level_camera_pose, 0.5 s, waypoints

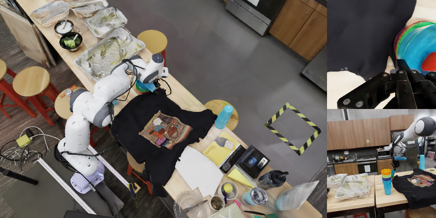R -72 1311 873, -15 98 12, -74 -19 65, 1. Camera 1449, 1 89 47, 100 -1 0
R482828468485598512426481565001

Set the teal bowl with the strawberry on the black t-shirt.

R483828443486598512426482565000
